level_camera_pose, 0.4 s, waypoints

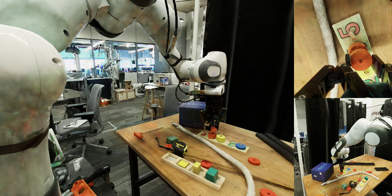R 304 291 648, 0 100 -1, 96 0 28, 35. Camera 355, -1 21 98, 100 3 0
R576573412500600499596500528035

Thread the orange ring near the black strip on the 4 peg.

R576575412500600500596500528000
